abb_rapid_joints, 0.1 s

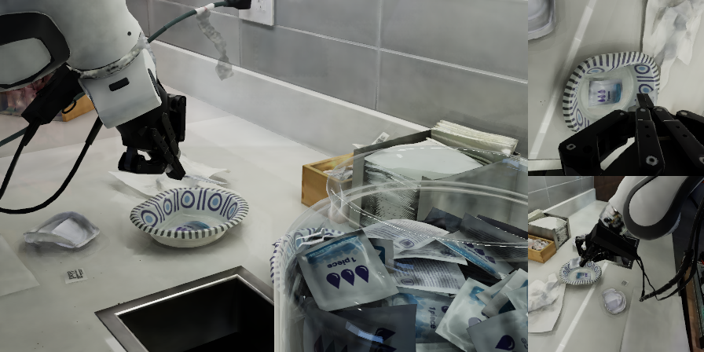R joints 12 10 14 -139 43 181 41, 565 217 88, 46 26 -85, 74 42 53, 1. Camera 228 -569 406, 48 80 -36, 86 -52 0
MoveAbsJ [11.8,10.0,14.5,-138.7,43.1,181.3,41.3], vmax, fine, tool0;
g_MoveTo 1.4;

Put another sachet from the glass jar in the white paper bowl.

MoveAbsJ [24.4,8.5,-1.0,-139.7,24.9,174.3,58.7], vmax, fine, tool0;
g_MoveTo 0.5;
